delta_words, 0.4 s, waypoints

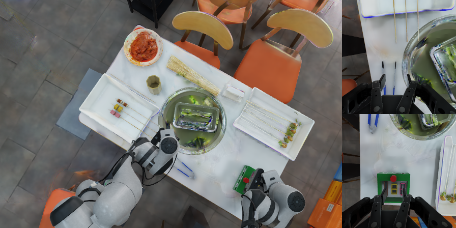R 417 1262 -165, -6 100 6, 47 -2 88, 44. L -12 1356 -3, 0 100 -4, 59 3 80, 57. Camera 1475, 0 99 14, 100 0 0

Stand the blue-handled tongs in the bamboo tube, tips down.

R left 10 down 1 near 11 tipnear 1 tipleft 1 close 1 L right 67 down 5 near 93 tipaway 2 cw 1 open 9
